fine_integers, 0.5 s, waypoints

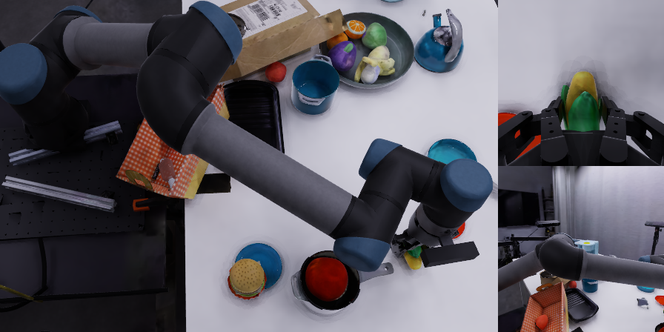R 800 -382 24, 1 -8 -100, -99 -10 0, 43. Camera 450 -618 926, 2 45 -89, 100 -6 -1
79997,-38201,2409,22868,-20672,912,4329

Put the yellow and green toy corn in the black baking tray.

79693,-37847,4724,22867,-20674,901,306
